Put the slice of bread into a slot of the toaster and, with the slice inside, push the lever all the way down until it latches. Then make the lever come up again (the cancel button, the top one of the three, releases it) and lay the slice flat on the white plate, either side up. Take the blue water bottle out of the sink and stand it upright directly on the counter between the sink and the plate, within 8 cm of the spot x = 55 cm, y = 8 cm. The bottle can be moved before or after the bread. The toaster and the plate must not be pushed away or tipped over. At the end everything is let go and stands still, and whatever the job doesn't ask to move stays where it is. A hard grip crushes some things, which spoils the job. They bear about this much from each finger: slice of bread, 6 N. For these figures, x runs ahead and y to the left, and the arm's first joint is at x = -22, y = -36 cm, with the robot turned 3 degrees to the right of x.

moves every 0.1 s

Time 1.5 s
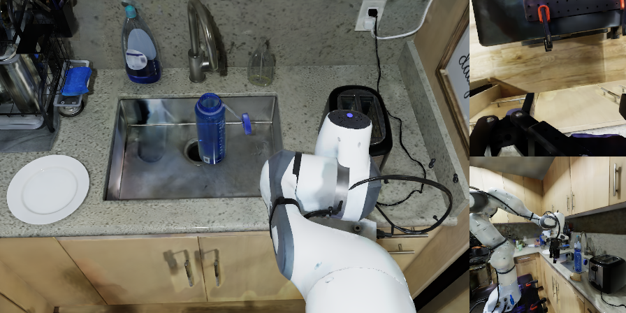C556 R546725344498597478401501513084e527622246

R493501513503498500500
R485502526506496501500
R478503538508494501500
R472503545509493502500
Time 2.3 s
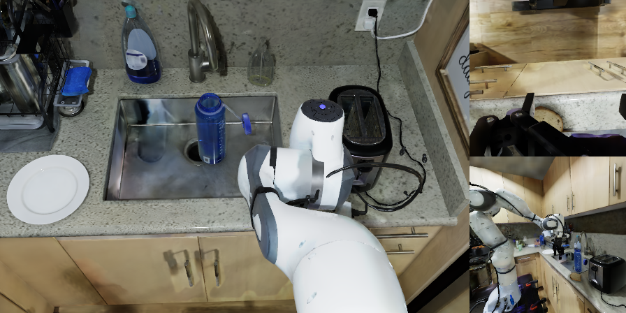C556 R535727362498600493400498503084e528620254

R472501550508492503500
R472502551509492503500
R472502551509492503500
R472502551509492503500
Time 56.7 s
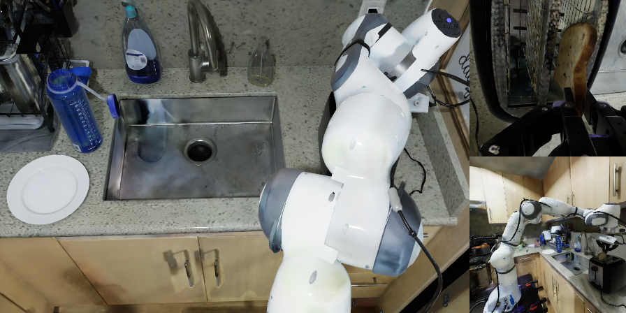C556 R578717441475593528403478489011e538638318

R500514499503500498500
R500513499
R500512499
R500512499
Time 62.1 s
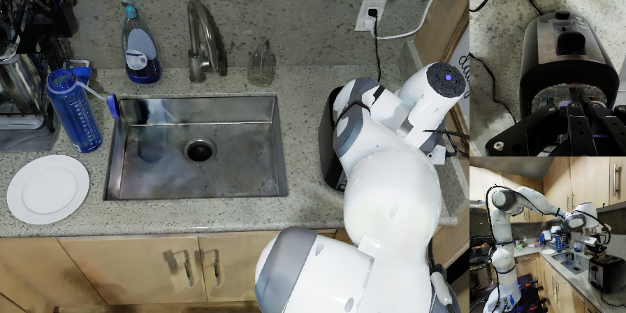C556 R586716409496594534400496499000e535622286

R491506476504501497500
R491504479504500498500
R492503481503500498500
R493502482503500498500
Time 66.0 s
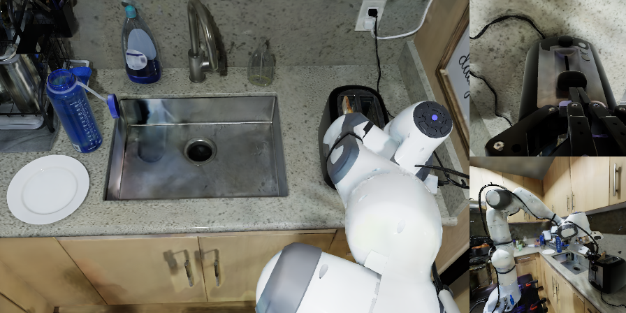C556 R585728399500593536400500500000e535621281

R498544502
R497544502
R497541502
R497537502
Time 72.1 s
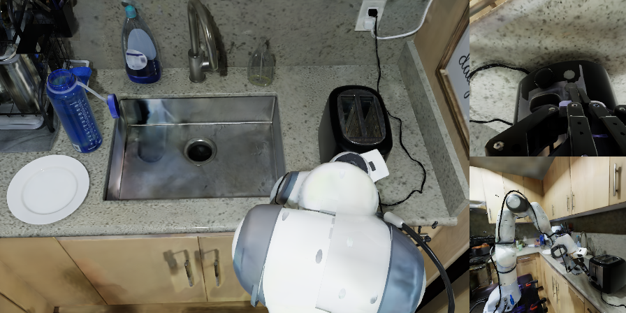C556 R575753402522586545411499545000e529625298

R504505505
R503506504
R504506503
R504506503
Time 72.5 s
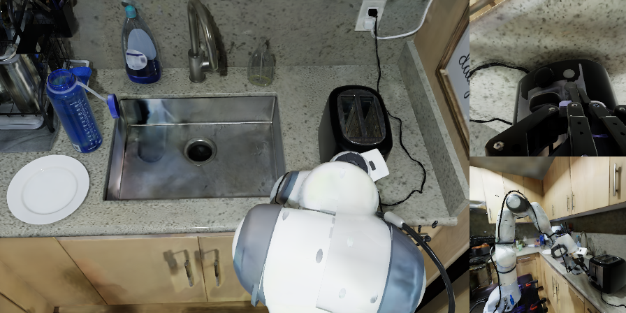C556 R575753402522586545411499545000e529625298

R503505503
R503504503
R503502503
R502500503
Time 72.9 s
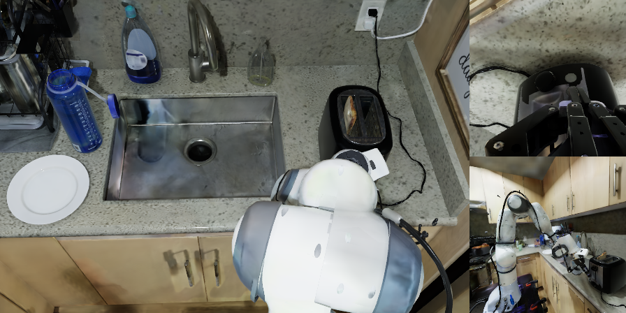C556 R576754402521588543411500545000e529626300

R502499503
R501497503
R501497503
R501497503
R498493494499498500500
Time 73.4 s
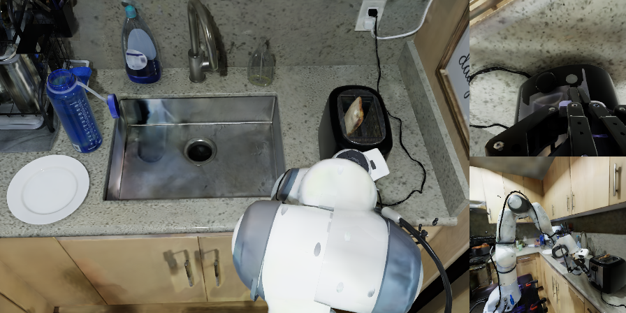C556 R576755402521588543410500545000e529626300

R494489485496496501500
R492484482491491502500
R487480481487487505500
R484477481484485508500
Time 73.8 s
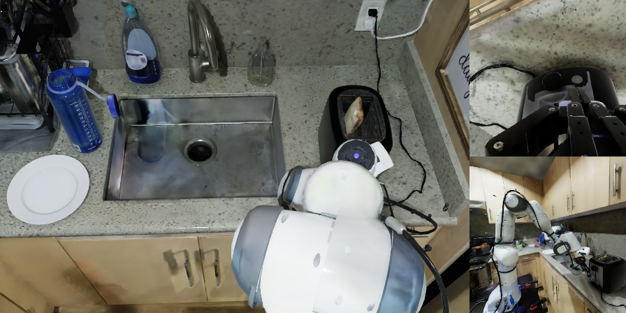C556 R577752400519592535407505537000e529624296

R484476480482483508500
R485474481482482508500
R486473481482481507500
R489468484480483507500
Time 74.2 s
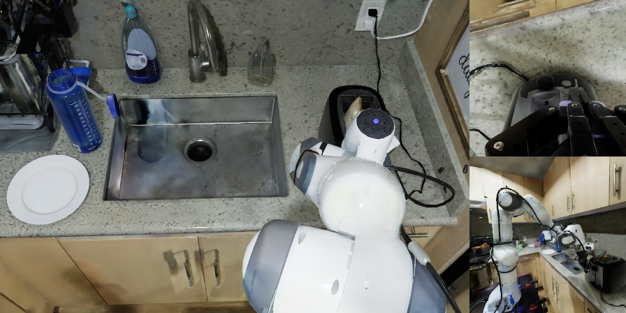C556 R574745396507598519402503520000e532623290

R493463487479484506500
R499453493477486505500
R503445498476488504500
R508445511479491502517
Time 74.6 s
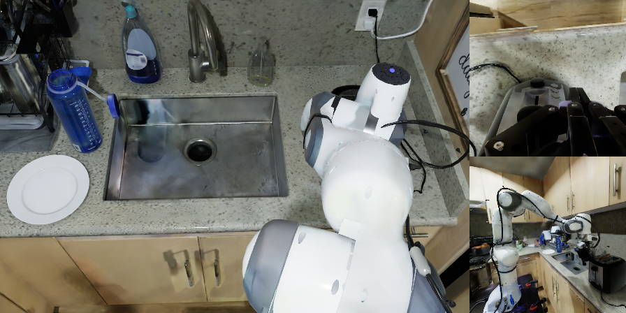C556 R572732395499600501400499506000e532623290

R512450524483493500517
R514464535489496499540
R514476541492498498536
R515484543494500498529
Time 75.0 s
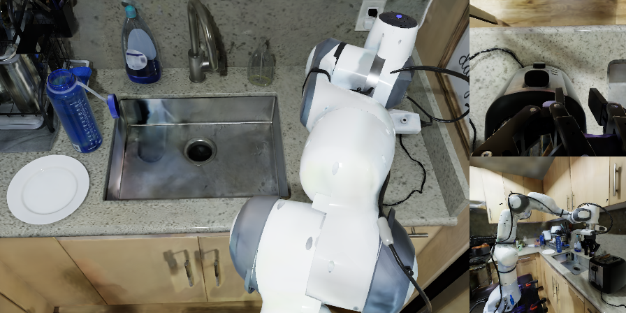C556 R573717403498599490400498500029e528627301

R514489545498501498519
R514491547502501498510
R513492544504501498500
R512493531503501498500
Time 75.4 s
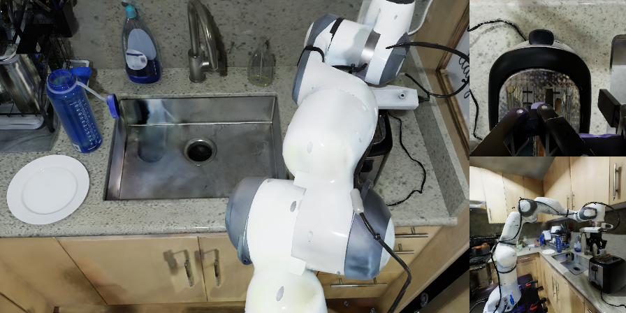C556 R575714419499600492400499499048e526634315

R510494526503502499500
R509494522503502499500
R508495520503502499500
R508495517502502499500
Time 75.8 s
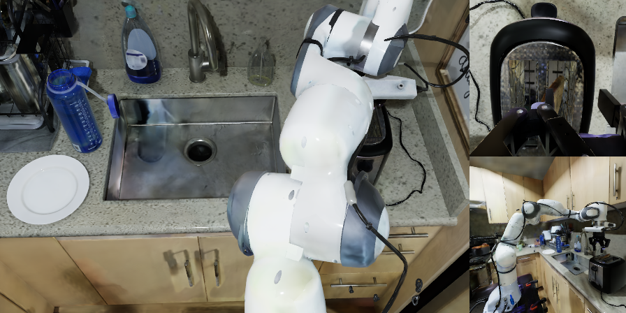C556 R575713426500600496400500499048e526638319

R508496514502502499500
R508496511
R508496509502502500500
R507496508
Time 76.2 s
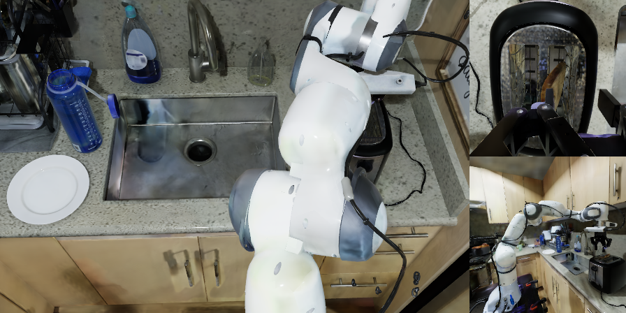C556 R576713430500600498400500499048e527640322

R507496508
R507495507501502499500
R507496504
R506496501
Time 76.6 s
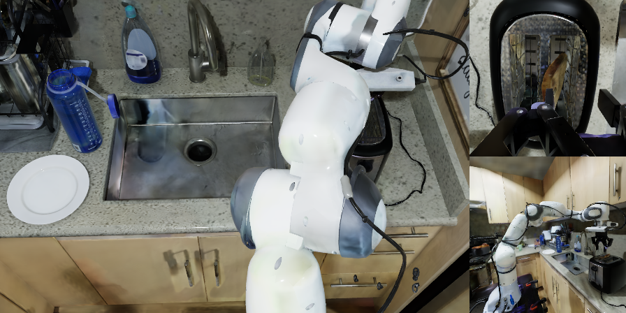C556 R576713433500600500400500499048e528642324

R506496499
R506496498
R506496497
R505497497
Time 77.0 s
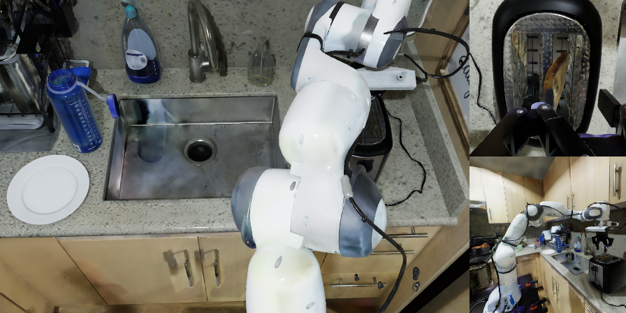C556 R577713433500600500400500499048e528642324

R503498498
R501499498
hold
hold
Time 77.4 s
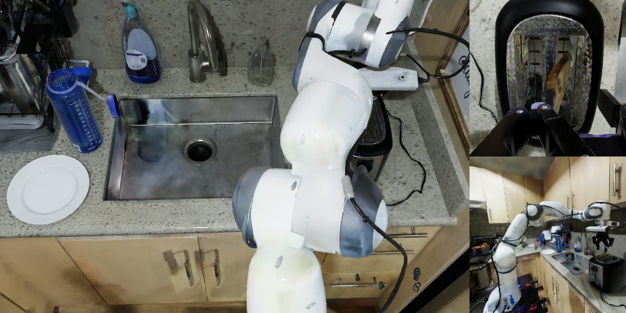C556 R578712433500600500400500500048e528642324

hold
R501504509500501500526
R502508518500501500526
R504514526500501500524
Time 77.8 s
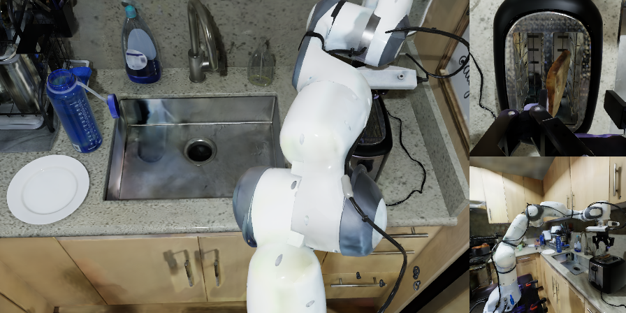C556 R577713435500600500400500501064e528643325

R506518529500500500515
R506517525500500499506
R505518518
R503516512
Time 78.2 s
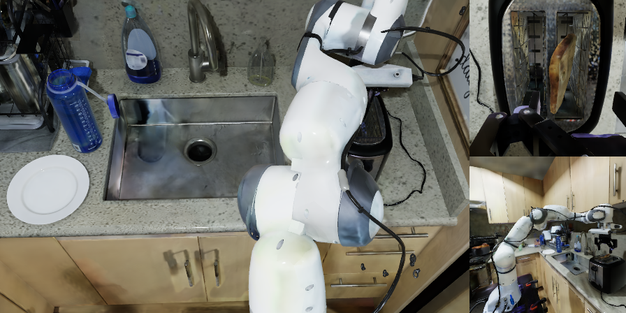C556 R578718440500600499400500501074e530649330

R501514508
R501511507
R501509507
R501510507
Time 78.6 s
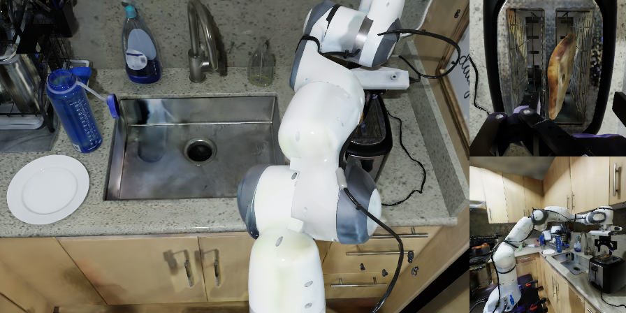C556 R578721440500600498400500501074e530651332

R500511507
R499512507
R500510507503500500500
R501508506503500500460
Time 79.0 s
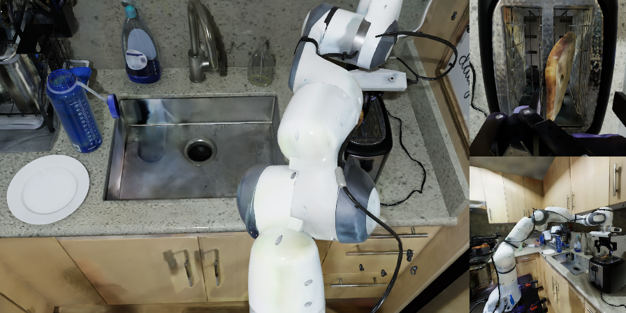C556 R577723441500600497400500501073e530651332

R501506505503500500460
R501505505503500500460
R501504505503500500460
R501504504502500501460
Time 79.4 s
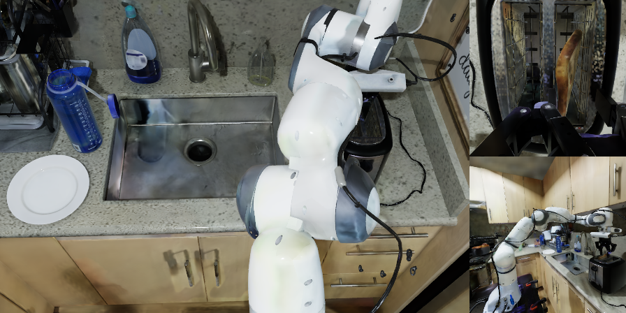C556 R578724442501600499400501501038e530651332

R500502502502500501468
R500500500501500501478
R501500499500500500487
hold
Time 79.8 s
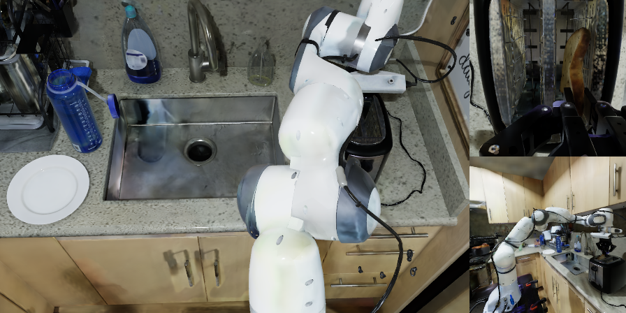C556 R578724442500600500400500502011e530651332

R500499498
R500498499
R500498499
R500498499
R500498499
R500498499
R500498499
R500499499
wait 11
R501484499500496506500
R502469499500492513500
R504452501501492514500
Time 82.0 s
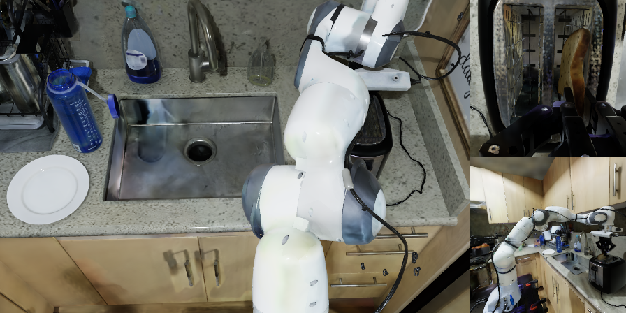C556 R577722441497600498400497499011e532651332

R505442505502493513500
R501442508502495508500
R495446511502496504500
R481468511502498503500
